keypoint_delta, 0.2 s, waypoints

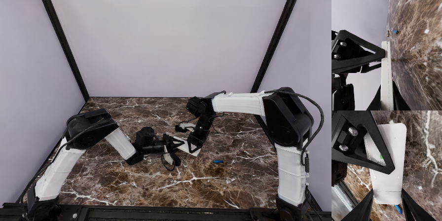R 121 593 443, -25 96 -16, 49 27 83, 55. L 68 604 469, 96 17 23, -13 98 -15, 17. Camera 657, -1 64 77, 100 1 0

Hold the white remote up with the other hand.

R503504509517513544478489475 L506483487510464487503497479
